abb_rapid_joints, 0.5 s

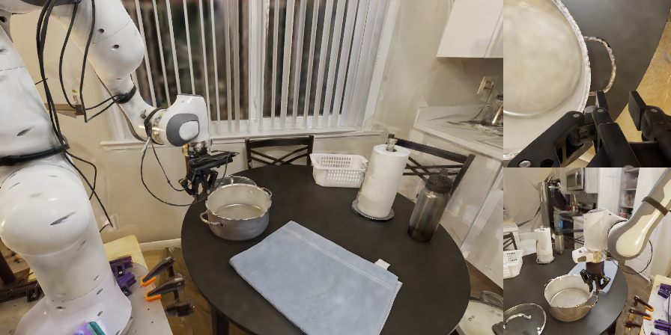R joints 6 -6 26 -155 4 149 -65, 349 206 169, 1 -2 -100, -100 -8 -1, 28. Camera 91 -482 628, 51 75 -43, 83 -56 1
MoveAbsJ [5.7,-6.2,26.3,-154.9,4.4,149.3,-65.3], vmax, fine, tool0;
g_MoveTo 27.6;

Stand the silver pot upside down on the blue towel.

MoveAbsJ [6.0,-7.1,25.4,-159.7,6.7,156.4,-70.7], vmax, fine, tool0;
g_MoveTo 27.7;
